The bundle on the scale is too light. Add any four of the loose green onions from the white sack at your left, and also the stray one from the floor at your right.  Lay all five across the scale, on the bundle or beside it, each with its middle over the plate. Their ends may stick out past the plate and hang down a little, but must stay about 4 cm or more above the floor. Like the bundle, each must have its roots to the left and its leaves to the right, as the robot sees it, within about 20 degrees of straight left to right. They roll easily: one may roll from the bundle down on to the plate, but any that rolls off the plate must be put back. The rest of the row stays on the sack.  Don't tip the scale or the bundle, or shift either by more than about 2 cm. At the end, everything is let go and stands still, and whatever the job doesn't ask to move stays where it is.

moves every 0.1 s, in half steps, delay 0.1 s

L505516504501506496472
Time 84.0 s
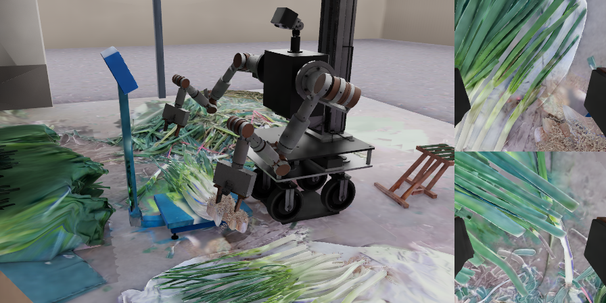C520 R413668792470595491416478550072e468644850 L494671580477597491416484552073e549652630

L511530506500514494472
Re500500500 L508520501500508496490e524516475
L520550510500520487500e544526467
L534590517499538478500
L544612525501544475500
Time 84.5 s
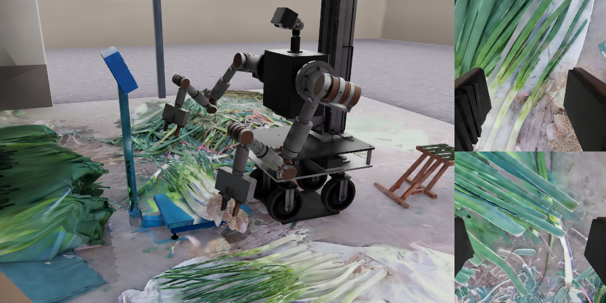C520 R413668792470595491416478550072e468644850 L497681583482598496424489564046e556655627

L547618528503544475500
L549616540502540482500e586530476
L550610548500538487500e592526481
L551600553499532491500
L549590559500526496500
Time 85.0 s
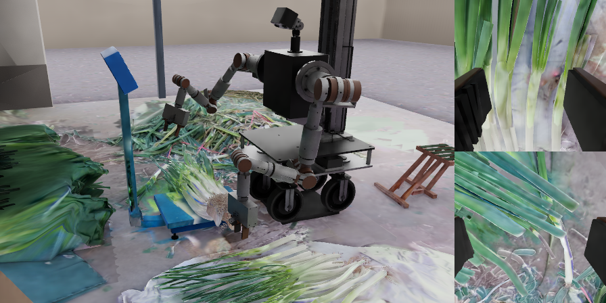C520 R413668792470595491416478550072e468644850 L509711593498600500452498588046e576663623

L535564545499520497500
L524540528499512497500e543506477
L508516512e524504470
L506506500
hold
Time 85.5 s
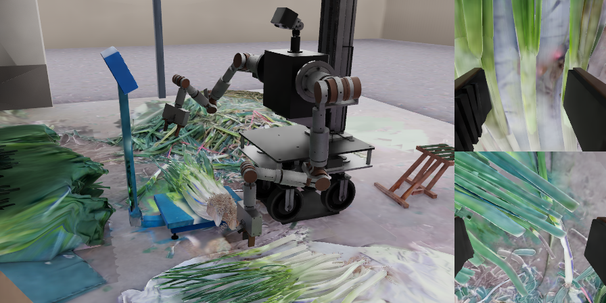C520 R413668792470595491416478550072e468644850 L516723602499600501463499593046e589665624

hold
L506512500
L512526502
L525556507
L536580513501498498500e546502485
L529584509e535500475
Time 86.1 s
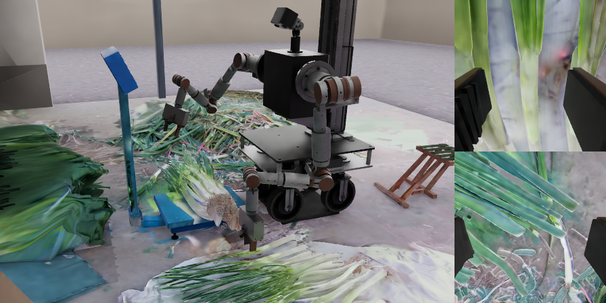C520 R413668792470595491416478550072e468644850 L518731603498600501462499593046e593665624

L513576500
L504554500
L504538500
L501520498498500499460
L501506498498500499460e503500486
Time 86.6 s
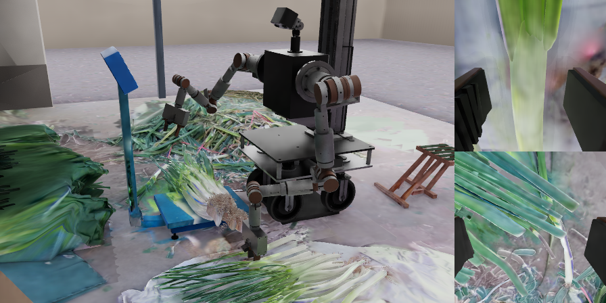C520 R413668792470595491416478550072e468644850 L522747605500600501462499592035e597665621

L500500500500502500476e504500484
L501500498500502500482
L501500498500500500482
L501500498500500500482
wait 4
L499484504501508498490
L497466508502516494490
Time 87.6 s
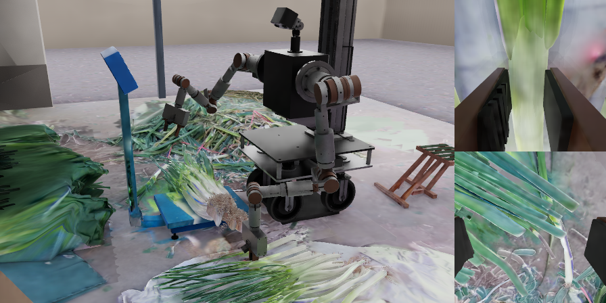C520 R413668792470595491416478550072e468644850 L522747604500600500463500593020e596665619

L483440506501522498490
L467418503499526504490
L459394496500540504490
L457380488500552504490
L457374484499558504490
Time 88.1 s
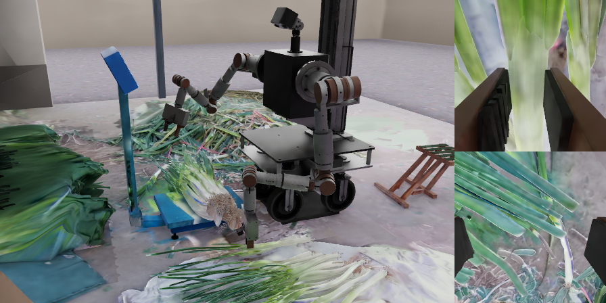C520 R413668792470595491416478550072e468644850 L514722604500600501497499600020e589663610

L460372481499562502490
L458368482499566502490
L457368484499566504490
L442388517499560504490
L430402551499558502490
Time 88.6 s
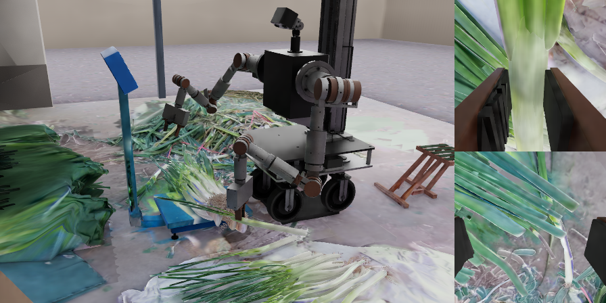C520 R413668792470595491416478550072e468644850 L505692602500600500550500587020e572658596

L425440587501544503490
L429476606501528503490
L431492617502524501490
L434496616500520500490
L433494618500520500490
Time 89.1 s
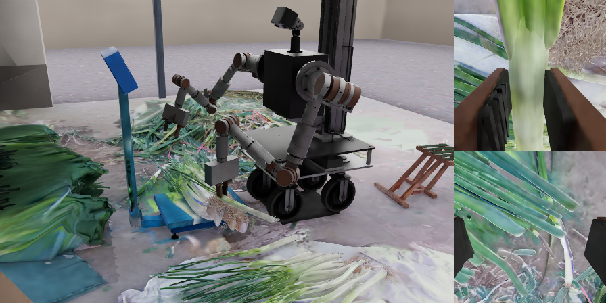C520 R413668792470595491416478550072e468644850 L487681627500600501576499565020e548650603

L433494618500520500490
L432494620500522500490
L432494620501522503490e432446558
L434494616501520503490e433438554
L434496614500520500490
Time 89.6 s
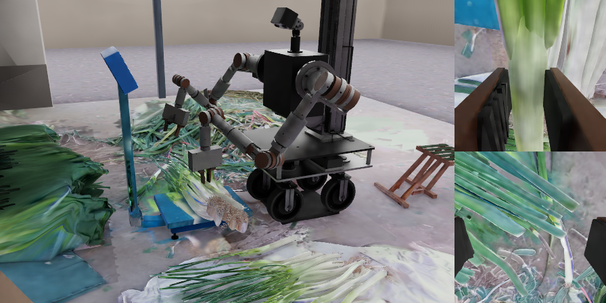C520 R413668792470595491416478550072e468644850 L469681659499600502587500549020e530639621

L436508611500520500490
L440522604500518500490
L468548558500510500490e471456532
L492566516e491490495
L500560494
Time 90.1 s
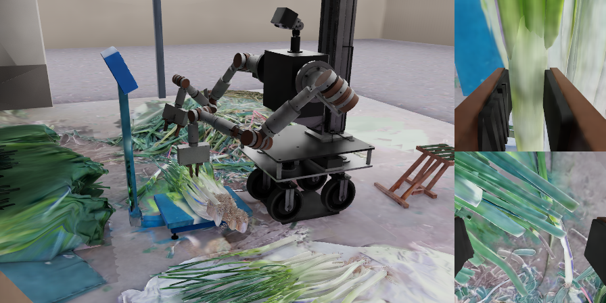C520 R413668792470595491416478550072e468644850 L455688683499600504593500536019e518624636

L503540497
L502520501
L500506500
hold
hold
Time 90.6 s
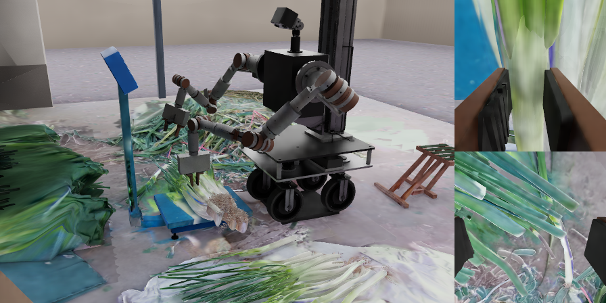C520 R413668792470595491416478550072e468644850 L456696682500600502593499537019e519625635

hold
L500500500500500500515
L500500500500500500515
L500500500500500500507
hold
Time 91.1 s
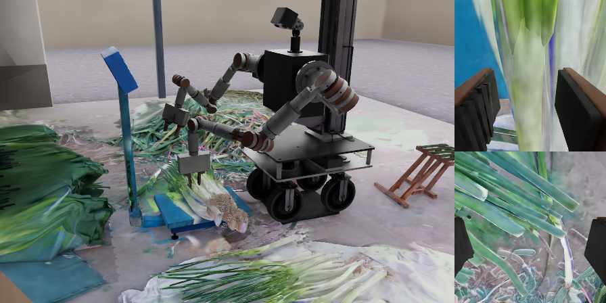C520 R413668792470595491416478550072e468644850 L456696682500600502593499537035e519625635

hold
hold
L500482500
L500464500
L503430492500498500500
L508402484500496500500
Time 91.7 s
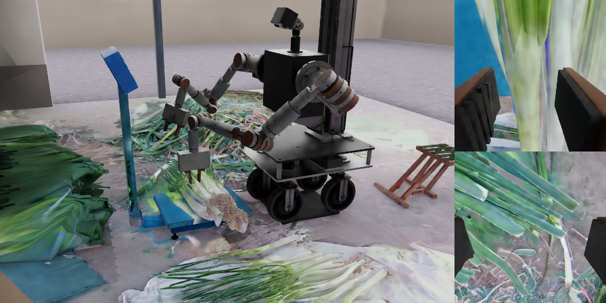C520 R413668792470595491416478550072e468643850 L456690682500600502593499536035e519625633

L527424444499482502512e500508430
L549458407499470502512e522538401
Re494490511 L562488384498468499500
Re493490512 L561502386500468500500
L564506385500466500500
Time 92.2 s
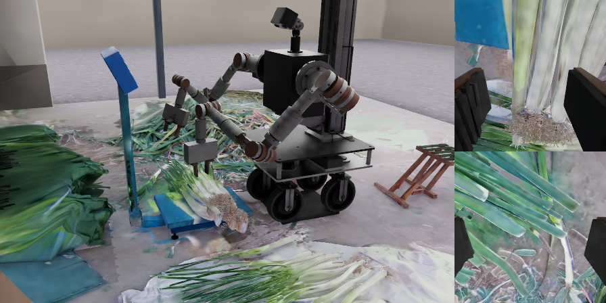C520 R413668792470595491416478550072e468643851 L467676662499600502583500556046e523631615

L566504384500464500500
L565504383501466498500
L564506385501466498500
R494506515500498500482 L564504385498466499500
R490512528501494498482 L566504384498466499500
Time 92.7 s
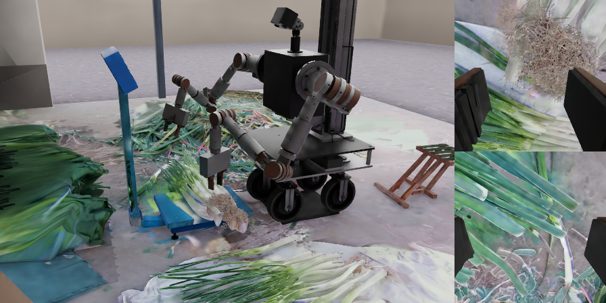C520 R412668792470595491416478549066e468642853 L484676631499600501560500580046e541643595

R477524562503488497494e509474569 L566512390500462500500
R466534592504484495500e517464592 L571522390500456500500
R462542614507484494500 L572558414499446497500
R461544618506482496500 L570588438499436497500
R460546620507480494500 L565610473501434498500
